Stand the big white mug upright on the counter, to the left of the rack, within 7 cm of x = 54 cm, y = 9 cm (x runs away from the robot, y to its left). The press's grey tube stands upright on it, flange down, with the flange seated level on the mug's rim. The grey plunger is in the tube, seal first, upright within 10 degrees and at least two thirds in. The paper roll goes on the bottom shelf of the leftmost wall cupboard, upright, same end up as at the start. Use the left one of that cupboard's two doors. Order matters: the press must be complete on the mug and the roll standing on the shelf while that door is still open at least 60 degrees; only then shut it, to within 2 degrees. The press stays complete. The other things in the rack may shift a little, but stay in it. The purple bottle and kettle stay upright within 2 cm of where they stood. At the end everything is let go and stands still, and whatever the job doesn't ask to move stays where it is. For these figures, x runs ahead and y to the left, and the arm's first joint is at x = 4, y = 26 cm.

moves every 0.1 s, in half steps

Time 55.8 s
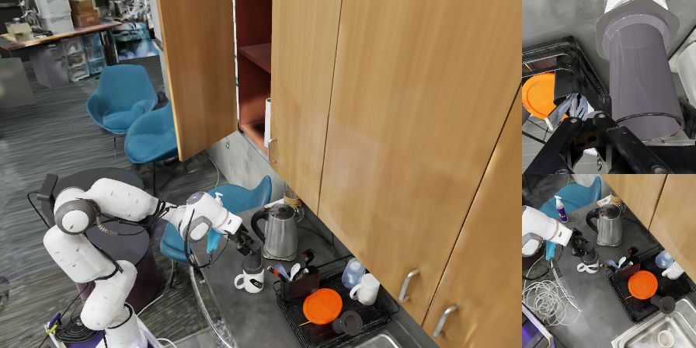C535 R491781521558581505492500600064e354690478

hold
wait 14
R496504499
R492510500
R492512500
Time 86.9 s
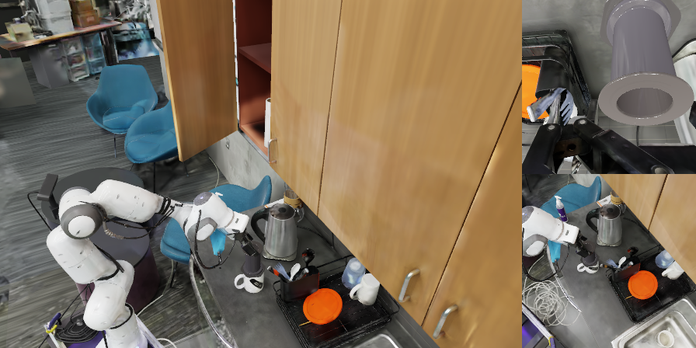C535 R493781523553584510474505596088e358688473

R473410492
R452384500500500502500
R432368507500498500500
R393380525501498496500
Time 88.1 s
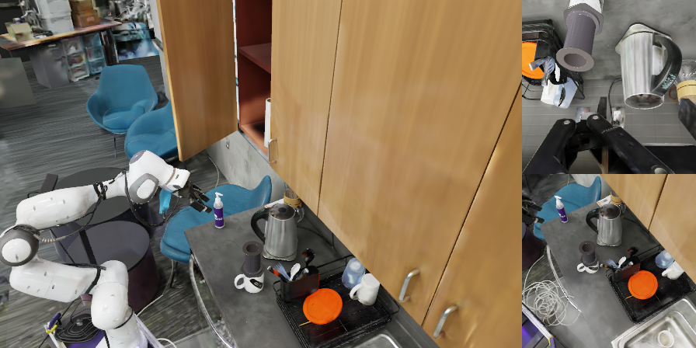C535 R446740542566574511478506597071e311710460

R346426550509504485495
R349420555509504485491
R352416559509504487495
R358414565507504488490
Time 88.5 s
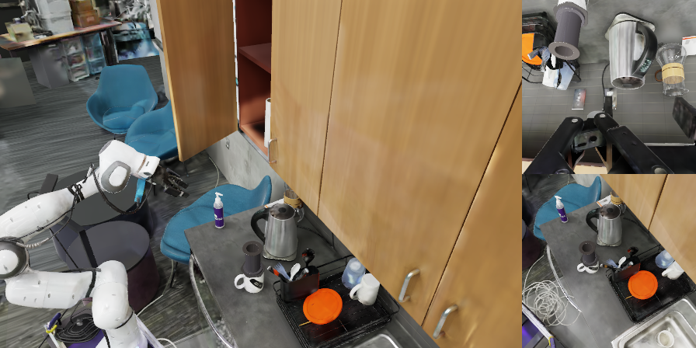C535 R424727551574566511481505598062e302721457

R363410570507502488493
R376408579507502488489
R388402587507504488494
R409398596507506486490
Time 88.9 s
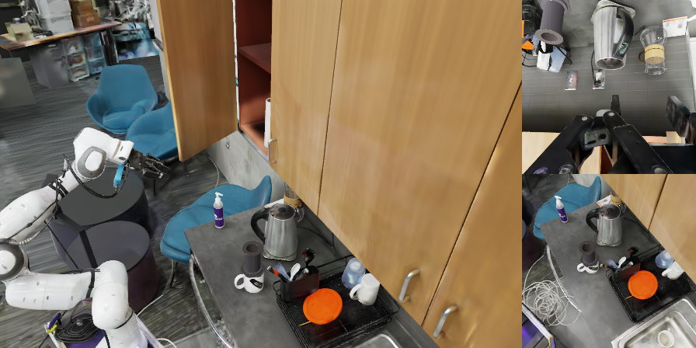C535 R405714563580558513482502598050e299726460

R425396604505506486494
R442394610505506486489
R449392616503506487494
R473392612504504491491
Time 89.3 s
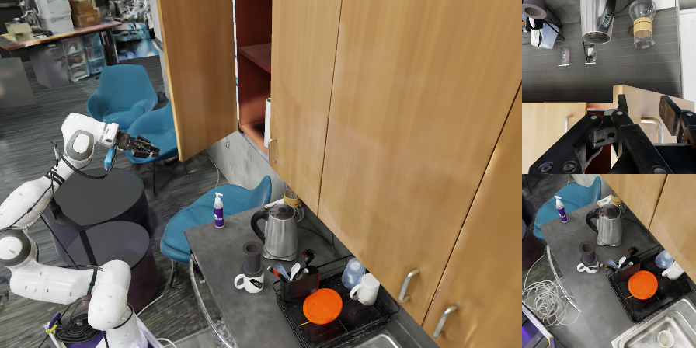C535 R396700580587548512485501599038e300727473

R491392603502502493500
R523410573
R544428544
R534454520500498508500
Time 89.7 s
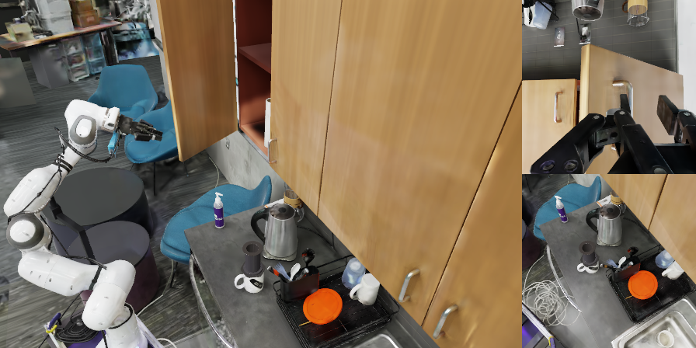C535 R400689591590543510488501599035e305724486

R517472508501496510500
R497484505498494509500
R488488501498494507500
R485492500498496507500
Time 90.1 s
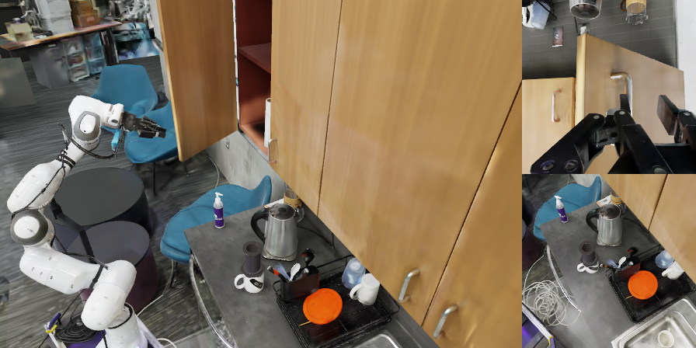C535 R402687592589544511488500599035e308721488

R487494499498496507500
R491494498498496507500
R496496499499496504500
hold
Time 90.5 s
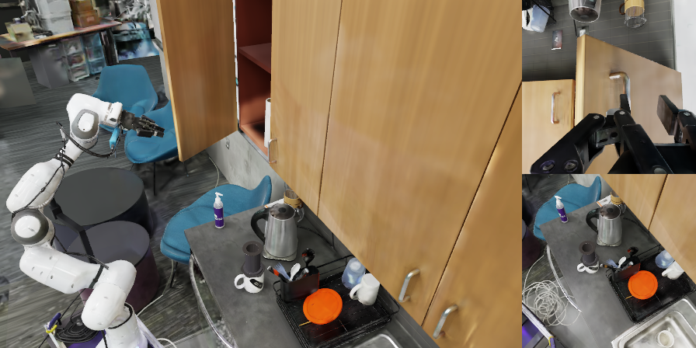C535 R400686592588546512487499599035e309720487

hold
hold
hold
hold
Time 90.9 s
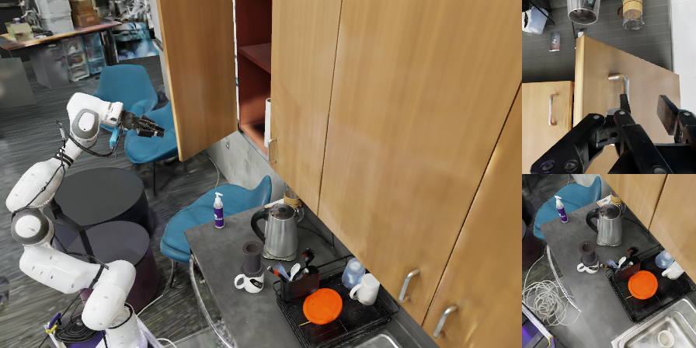C535 R400686592587547513486500599035e309719487

hold
hold
hold
hold
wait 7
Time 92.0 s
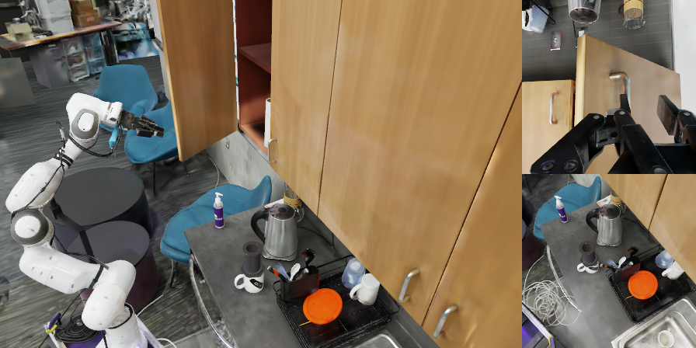C535 R400686591588547512486500599035e309719487

hold
hold
hold
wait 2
R521500503
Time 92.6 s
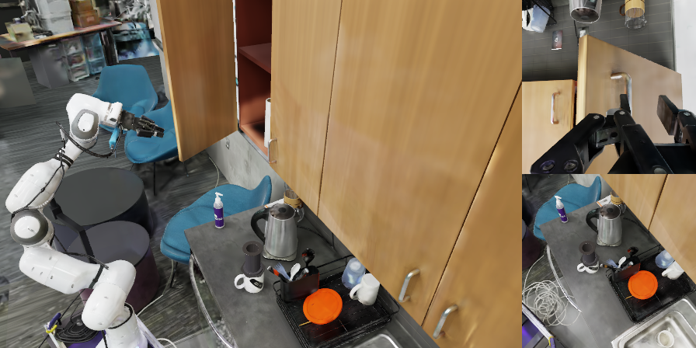C535 R401686591588547512487500599035e309719487

R543500506
R570500507500496500500
R590498512
R591498516
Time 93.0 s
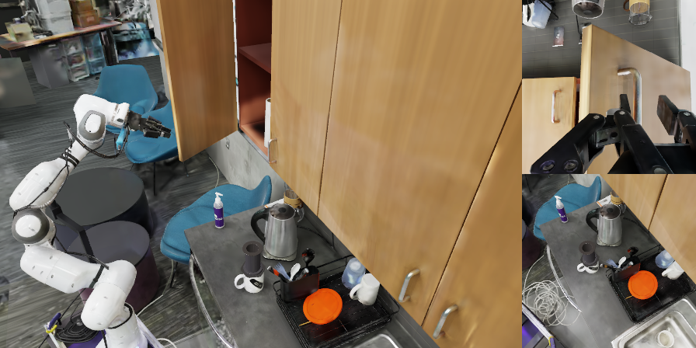C535 R409686590588546511487501599035e310719488

R585500517501494504500
R568500522501494504495
R554502525503494503495
R532502527503494503500
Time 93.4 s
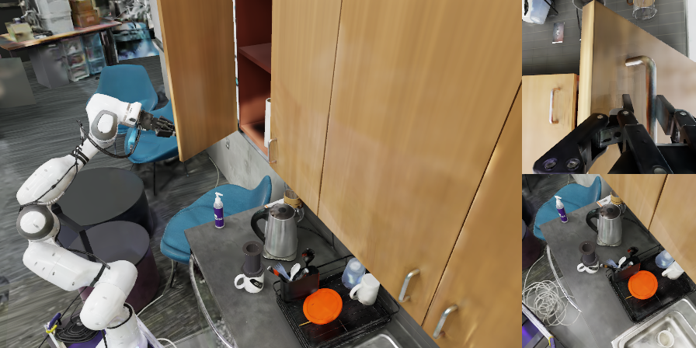C535 R419685590588546510488501599029e313717490

R519504524503494503500
R508504525501494504470
R504504524501494504470
R504504522501494504472
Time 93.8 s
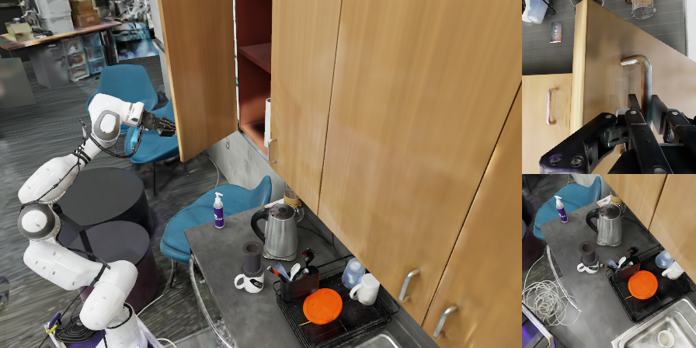C535 R421686591588546511487501599014e313716491

R503502518501494504482
R502502516501496504489
R502502516501496504489
R502502516501496504489
R502502516
R502502516
R502502516
R502502516
R517502504501492504490
R530502490501488504490
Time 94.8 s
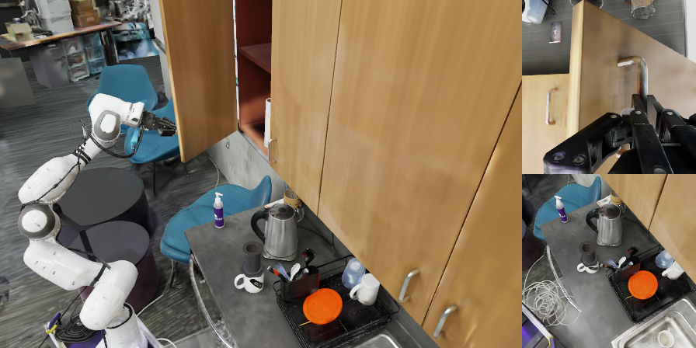C535 R421686591588546511487501599011e314716491

R560502470501482504490
R587502451502478501490
R614502438502474501490
R633502433504472501490
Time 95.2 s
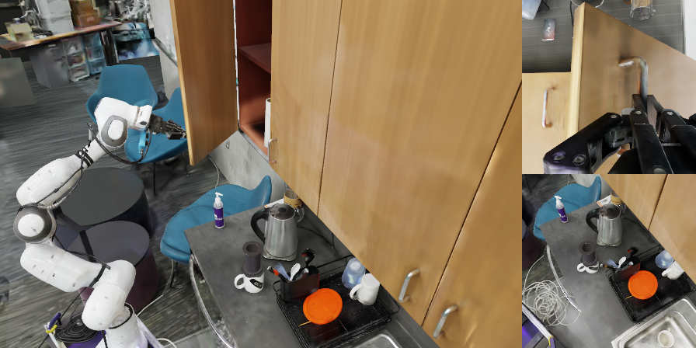C535 R431686583586547519477502597011e315712484

R644502440504472501490
R648502450504470499490
R646502465504470499490
R642500474504470501490
